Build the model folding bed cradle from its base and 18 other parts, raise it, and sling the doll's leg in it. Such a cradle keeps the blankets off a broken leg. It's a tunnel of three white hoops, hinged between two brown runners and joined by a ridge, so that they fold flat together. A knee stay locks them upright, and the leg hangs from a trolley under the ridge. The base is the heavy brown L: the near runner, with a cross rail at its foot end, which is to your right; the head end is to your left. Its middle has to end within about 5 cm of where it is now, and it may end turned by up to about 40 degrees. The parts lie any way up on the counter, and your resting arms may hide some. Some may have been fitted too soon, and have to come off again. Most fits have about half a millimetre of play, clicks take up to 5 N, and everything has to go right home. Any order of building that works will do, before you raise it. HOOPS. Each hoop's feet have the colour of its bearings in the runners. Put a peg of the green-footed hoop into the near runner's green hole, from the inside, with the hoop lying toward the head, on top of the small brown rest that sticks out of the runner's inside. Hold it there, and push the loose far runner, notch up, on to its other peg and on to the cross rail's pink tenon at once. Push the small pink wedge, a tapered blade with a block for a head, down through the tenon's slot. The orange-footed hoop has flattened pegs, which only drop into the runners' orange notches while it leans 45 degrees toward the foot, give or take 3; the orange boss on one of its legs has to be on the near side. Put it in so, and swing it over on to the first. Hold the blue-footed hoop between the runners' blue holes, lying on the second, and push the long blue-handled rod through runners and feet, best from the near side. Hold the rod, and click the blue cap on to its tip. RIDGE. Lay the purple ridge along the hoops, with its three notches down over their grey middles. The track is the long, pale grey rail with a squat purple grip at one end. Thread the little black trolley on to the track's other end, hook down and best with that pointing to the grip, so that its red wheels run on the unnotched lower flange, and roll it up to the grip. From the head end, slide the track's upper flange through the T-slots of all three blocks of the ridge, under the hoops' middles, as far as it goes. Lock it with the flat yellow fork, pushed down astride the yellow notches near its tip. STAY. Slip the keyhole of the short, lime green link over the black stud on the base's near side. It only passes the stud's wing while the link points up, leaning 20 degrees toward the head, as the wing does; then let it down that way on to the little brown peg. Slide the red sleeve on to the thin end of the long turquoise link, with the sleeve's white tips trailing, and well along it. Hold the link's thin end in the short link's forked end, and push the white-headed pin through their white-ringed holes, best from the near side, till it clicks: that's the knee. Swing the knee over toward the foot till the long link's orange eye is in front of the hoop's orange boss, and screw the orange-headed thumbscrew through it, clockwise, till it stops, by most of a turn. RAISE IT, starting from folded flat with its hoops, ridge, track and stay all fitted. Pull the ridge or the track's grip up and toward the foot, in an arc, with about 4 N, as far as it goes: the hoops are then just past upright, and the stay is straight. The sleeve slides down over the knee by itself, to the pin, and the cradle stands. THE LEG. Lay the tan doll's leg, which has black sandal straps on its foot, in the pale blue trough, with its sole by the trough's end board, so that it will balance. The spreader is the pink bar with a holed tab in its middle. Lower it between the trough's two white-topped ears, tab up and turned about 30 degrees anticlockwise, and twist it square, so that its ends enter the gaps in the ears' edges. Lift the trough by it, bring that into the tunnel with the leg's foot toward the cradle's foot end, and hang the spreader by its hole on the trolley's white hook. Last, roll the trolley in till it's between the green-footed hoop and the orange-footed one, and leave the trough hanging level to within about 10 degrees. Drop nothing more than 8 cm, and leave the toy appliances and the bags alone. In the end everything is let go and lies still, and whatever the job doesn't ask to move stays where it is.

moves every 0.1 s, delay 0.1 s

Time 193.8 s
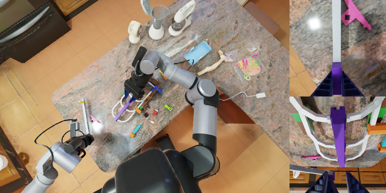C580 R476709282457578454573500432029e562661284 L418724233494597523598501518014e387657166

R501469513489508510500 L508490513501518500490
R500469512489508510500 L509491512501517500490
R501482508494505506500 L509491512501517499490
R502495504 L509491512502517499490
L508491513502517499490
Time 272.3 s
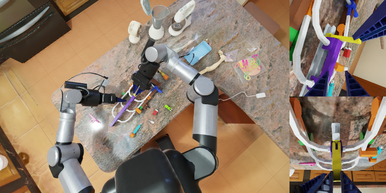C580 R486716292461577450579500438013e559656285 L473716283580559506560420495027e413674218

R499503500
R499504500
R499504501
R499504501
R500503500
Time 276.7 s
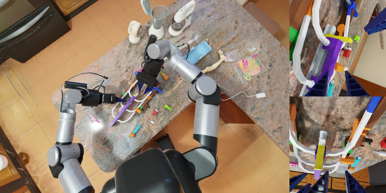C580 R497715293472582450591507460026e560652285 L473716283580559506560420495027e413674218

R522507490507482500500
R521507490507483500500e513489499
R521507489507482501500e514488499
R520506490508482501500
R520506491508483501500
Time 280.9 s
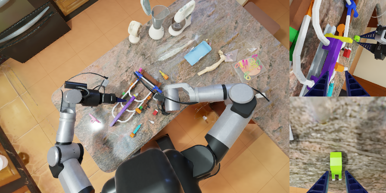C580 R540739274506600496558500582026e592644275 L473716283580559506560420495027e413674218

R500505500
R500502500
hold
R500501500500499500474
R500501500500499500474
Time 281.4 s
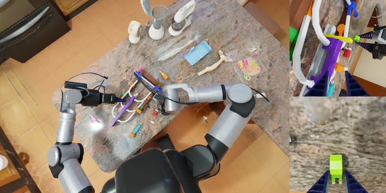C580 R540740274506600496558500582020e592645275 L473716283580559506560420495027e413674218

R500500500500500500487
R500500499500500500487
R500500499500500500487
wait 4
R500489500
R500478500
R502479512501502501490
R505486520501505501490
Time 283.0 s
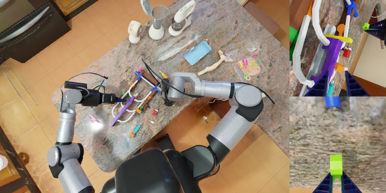C580 R545733286506600495568500573014e594640273 L473716283580559506560420495027e413674218

R512499534500511500490
R512499534500511500490
R512499534500511500490
R510499529501509500490
R509499530501509500490
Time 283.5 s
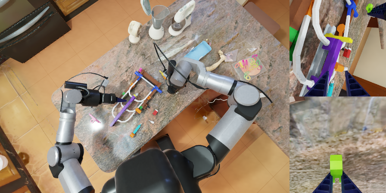C580 R551733302505600494580500560014e593641274 L473716283580559506560420495027e413674218

R510499533500510500490e492511506
R510498533500510500490e491512506
R509500527500509501490
R508500523500507501490
R505500515500505500490
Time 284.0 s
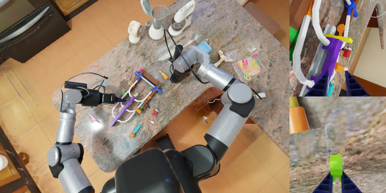C580 R556733317504600494588500547014e590645276 L473716283580559506560420495027e413674218

R501504508
R500509504
R501510503500501500490
R501508501
R500507501
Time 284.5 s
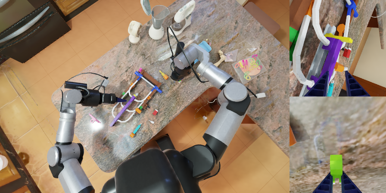C580 R557737320504600494590500544014e587648277 L473716283580559506560420495027e413674218

R500507500
R500507500
R500506501
R500506501
R500503501
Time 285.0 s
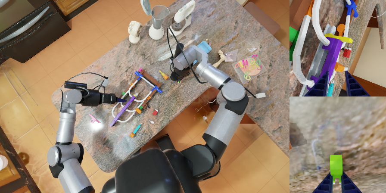C580 R557740320504600494590500543014e587649278 L473716283580559506560420495027e413674218

hold
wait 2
R500501500500500500514
R500501500500500500514
R500501499500500500512
hold
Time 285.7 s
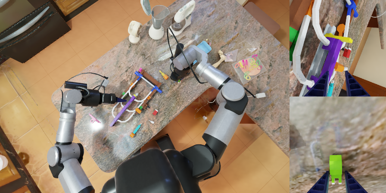C580 R557740320504600494590499543025e587649278 L473716283580559506560420495027e413674218

hold
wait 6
R500490500
R500479501
R498473502501500501500
R497474502503500502500
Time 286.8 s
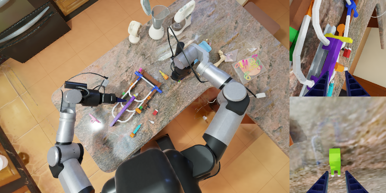C580 R558736320504600494590499544026e588647277 L473716283580559506560420495027e413674218

R499485499507500504500
R500494497511500506500
R503500493513499507500
R502499492515499507500
R502499491515499507500
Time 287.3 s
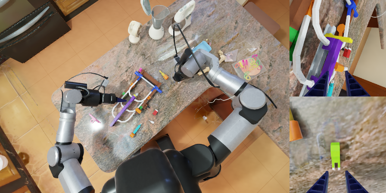C580 R558731320495599512590500543026e599639269 L473716283580559506560420495027e413674218

R501500491514498507500
R504501491513499507500
R503501490513500507500
R504501490513500507500
R502501489513499507500
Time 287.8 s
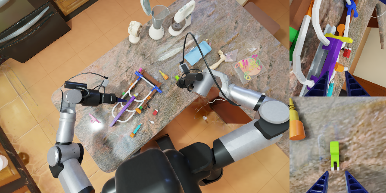C580 R559730318482591538590500543026e609628256 L473716283580559506560420495027e413674218

R504501489513499506500
R503502488513499507500
R502502490507500504500
R501501491508500504500
R501499494511500506500
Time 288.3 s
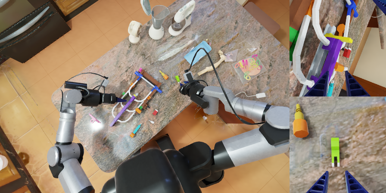C580 R560730315474578556590499543026e612623249 L473716283580559506560420495027e413674218

R502500494509499505500
R503500494510500505500
R503500494512500506500
R501501495507500504500
R501502496
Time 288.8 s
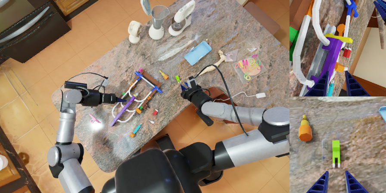C580 R561730312466564569590500544026e613624247 L473716283580559506560420495027e413674218

R499498501
R499498501
R499499501
R499499501
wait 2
R496507507
R494513511
R495512513
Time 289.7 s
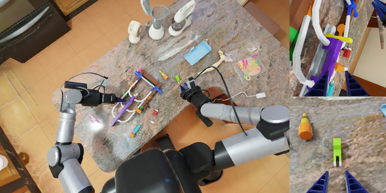C580 R560732313466563570590500544026e613627249 L473716283580559506560420495027e413674218

R497509511
R497508509
R498507507
R499505506
R499505506
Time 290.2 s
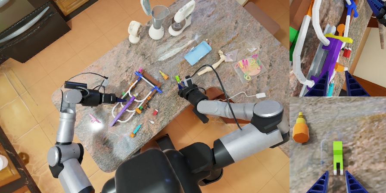C580 R558737317466563570590500544026e611632254 L473716283580559506560420495027e413674218

R499505506
R499504506
R499504506
R499502504
R500501502
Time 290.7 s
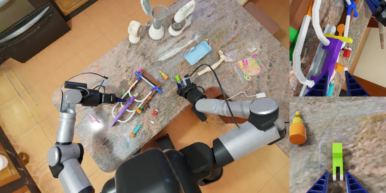C580 R557740319466563570590500544026e610634256 L473716283580559506560420495027e413674218

hold
R501500501500500500473
R501500501500500500473
R501500501500500500486
R501500501500500500487
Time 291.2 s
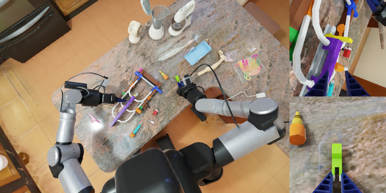C580 R557740319466563570590500544014e611633255 L473716283580559506560420495027e413674218

R501500500500500500487
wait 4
R500487500
R499474500
R491472495495503501490
R484478488489506502490
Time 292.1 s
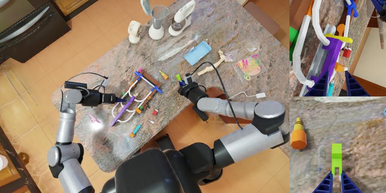C580 R558734319468565569591500542014e611630253 L473716283580559506560420495027e413674218

R478480484487507503490
R478482484487508503490
R477485483486509503490
R477487483485509502490
R477490483485509502490
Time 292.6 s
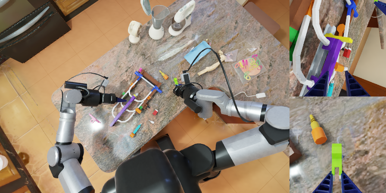C580 R550727310476580555596513524014e611625250 L473716283580559506560420495027e413674218

R477492484486509502490
R479493484486509502490
R479493485486509502490
R480493485486509502490
R480493485486509502490
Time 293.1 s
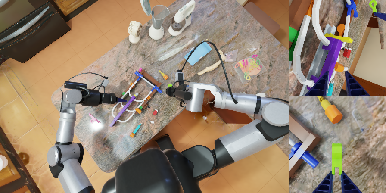C580 R539723299481593532598520500014e607628258 L473716283580559506560420495027e413674218

R480494485485509502490
R480495484485509502490
R481495484486510502490
R481496483485510502490
R480496483485509502490e489514514
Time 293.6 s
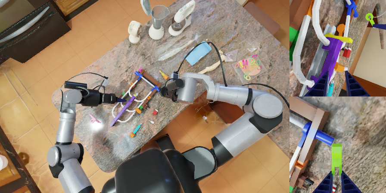C580 R529721289481598508595520477014e601631266 L473716283580559506560420495027e413674218

R480497484485509502490e490515513
R481498482484510502490
R482498483485510502490
R481498482485510502490
R480498481484510502490
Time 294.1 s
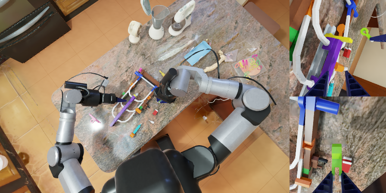C580 R520720280477596485588514455014e596637271 L473716283580559506560420495027e413674218

R481502482484510502490
R483505483485509501490
R484507483486509501490
R485508484486508501490
R492506491492505501490
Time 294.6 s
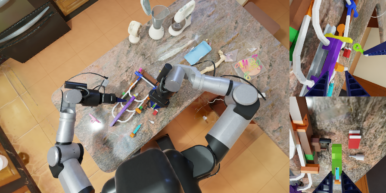C580 R511721272471589466580504440014e592642275 L473716283580559506560420495027e413674218

R496509496496502501490
R497512496497501500490
R498512496497501500490
R499510498
R500509499
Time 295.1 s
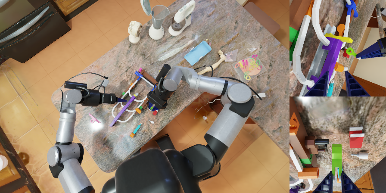C580 R509726270468587461577500437014e590647276 L473716283580559506560420495027e413674218

R500508499
R500508499
R499508499
R500507499
R500506499
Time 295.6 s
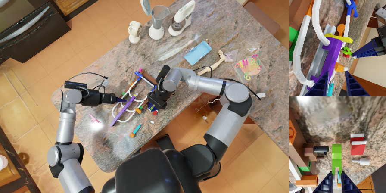C580 R509729270468587461577500437014e590648276 L473716283580559506560420495027e413674218

R500504499
R500502499
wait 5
R498500500501500501490
R497501501502499502490
R498500500
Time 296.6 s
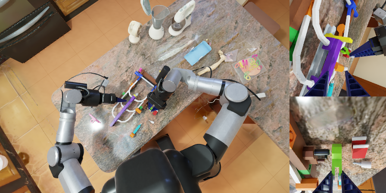C580 R509731270468587462578501437014e590649276 L473716283580559506560420495027e413674218

hold
hold
hold
R500498501
R500498501
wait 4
R499500501
R498500502
R497500503
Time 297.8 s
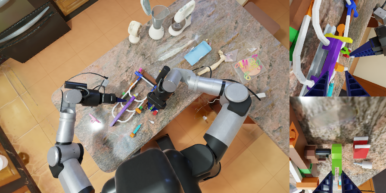C580 R508731270467587462578502438014e590649276 L473716283580559506560420495027e413674218

R496500502
R496500502
R497500502
R496500503
R496500503
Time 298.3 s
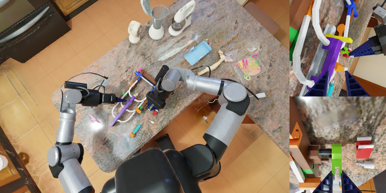C580 R507731271468587462578502438014e588649277 L473716283580559506560420495027e413674218

R496500503
R496501503
R496501503
R497501503
R497501502
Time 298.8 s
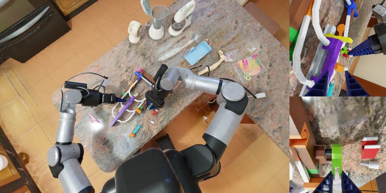C580 R506731273467587462578502438014e587650278 L473716283580559506560420495027e413674218

R497501502
R498501502
R498501502
R497501502
R497501503
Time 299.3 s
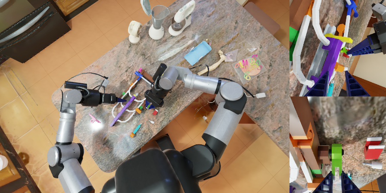C580 R505731273467587462578502438014e586651278 L473716283580559506560420495027e413674218

R497501502
R497501502
R498501502
R499501501
R499501501
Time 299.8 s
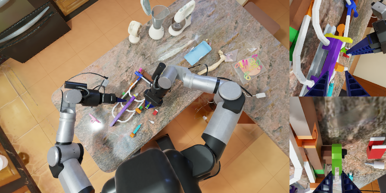C580 R504731274468587462578502438014e585651279 L473716283580559506560420495027e413674218

R499501501
R499501501
R499501501
R499501501
R500500500
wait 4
R499501499504500496490
R498502498508500493490
R498502498510499492490
R498502498510499492490
R499502498511499492490
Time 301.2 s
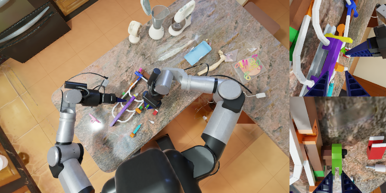C580 R503731273476593472578501437014e582648280 L473716283580559506560420495027e413674218

R499502498511499492490
R499502498510498492490
R499502498510498492490
R499503498510499492490
R499503498510499492490
